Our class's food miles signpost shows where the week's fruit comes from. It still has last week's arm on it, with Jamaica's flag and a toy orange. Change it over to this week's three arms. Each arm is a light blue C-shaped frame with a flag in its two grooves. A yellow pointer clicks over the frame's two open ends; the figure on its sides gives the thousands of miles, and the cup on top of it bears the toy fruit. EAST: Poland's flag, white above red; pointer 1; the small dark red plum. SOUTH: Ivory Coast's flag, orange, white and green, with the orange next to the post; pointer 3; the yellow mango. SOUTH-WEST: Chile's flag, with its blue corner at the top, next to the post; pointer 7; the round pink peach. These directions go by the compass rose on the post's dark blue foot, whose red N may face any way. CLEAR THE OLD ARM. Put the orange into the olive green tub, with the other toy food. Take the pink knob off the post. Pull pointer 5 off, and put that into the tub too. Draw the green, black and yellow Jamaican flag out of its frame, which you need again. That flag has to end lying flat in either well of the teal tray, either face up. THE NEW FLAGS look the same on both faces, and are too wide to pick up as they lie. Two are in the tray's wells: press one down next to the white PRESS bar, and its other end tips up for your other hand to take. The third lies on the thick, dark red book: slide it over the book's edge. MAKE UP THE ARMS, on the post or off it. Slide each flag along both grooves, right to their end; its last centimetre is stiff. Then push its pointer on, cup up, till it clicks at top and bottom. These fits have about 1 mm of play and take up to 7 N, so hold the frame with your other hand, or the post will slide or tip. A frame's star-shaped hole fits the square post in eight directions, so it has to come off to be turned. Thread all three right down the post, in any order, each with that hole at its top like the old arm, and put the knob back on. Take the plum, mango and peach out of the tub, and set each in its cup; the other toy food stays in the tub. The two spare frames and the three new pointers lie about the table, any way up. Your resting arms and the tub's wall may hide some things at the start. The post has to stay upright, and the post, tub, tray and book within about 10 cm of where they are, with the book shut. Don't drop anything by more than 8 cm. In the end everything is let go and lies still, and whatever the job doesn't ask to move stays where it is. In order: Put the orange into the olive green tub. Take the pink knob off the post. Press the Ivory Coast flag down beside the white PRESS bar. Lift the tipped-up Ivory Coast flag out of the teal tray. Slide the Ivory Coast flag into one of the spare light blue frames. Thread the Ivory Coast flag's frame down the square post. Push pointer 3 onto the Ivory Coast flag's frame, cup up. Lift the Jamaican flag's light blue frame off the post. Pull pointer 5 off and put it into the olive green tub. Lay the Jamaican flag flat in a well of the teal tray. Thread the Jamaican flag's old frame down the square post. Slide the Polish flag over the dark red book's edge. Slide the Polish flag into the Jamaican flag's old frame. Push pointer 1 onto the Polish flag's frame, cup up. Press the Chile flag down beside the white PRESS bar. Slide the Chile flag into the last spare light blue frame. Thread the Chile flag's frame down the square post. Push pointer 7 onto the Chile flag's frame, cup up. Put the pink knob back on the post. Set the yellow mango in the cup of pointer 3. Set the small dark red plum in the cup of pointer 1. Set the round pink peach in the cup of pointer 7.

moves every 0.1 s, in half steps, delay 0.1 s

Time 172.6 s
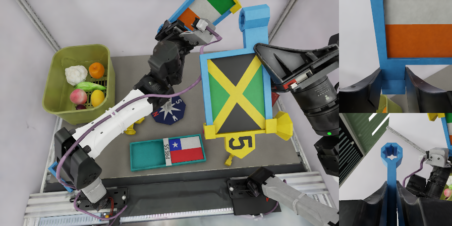C563 R544559314447456573507583555014 L505598372513481597570572505038

R502492502501496516490 L500534480491466545490
R502496506501496514490 L500532480491468545490
R501500510499496514490 L498532478491468545490
R501502512499498512490 L498534478488468547490
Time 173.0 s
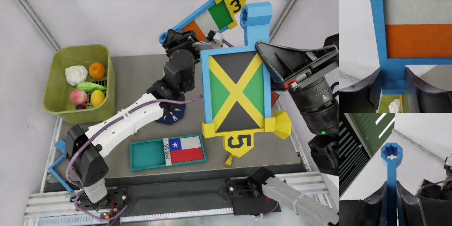C563 R544559314449452571501583556014 L506604370504486599553584510038

R499506514497496510490 L496534478488468547490
R497510516495496510490 L494534477486468547490
R495514520495498508490 L490532479487470545490
R490520523493498508490 L487528481487470543490
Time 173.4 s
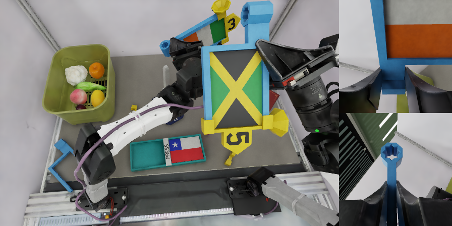C563 R544560316450450571496583555014 L507610367493492599530595510038

R491516519494498504490 L489516485490478531490
R492516521494498504490 L491516489490480527490
R493516519494500504490 L493514491492484523490
R495518520494500502490 L495516492492484521490
